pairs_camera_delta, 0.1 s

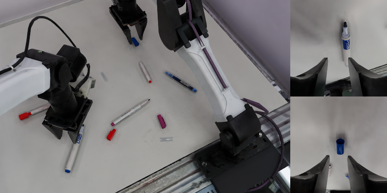R -36 -198 903, 1 51 86, 87 -44 24, 34. L -203 101 717, 0 54 84, 95 25 -16, 38. Camera 718, 0 -50 -86

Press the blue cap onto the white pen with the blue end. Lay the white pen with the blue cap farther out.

R: position x=+0 y=-2 z=-1 rotation rx=+0.3 ry=-0.5 rz=+0.2 grip=-1 | L: position x=+10 y=+5 z=+1 rotation rx=+1.8 ry=-2.3 rz=-4.4 grip=-1
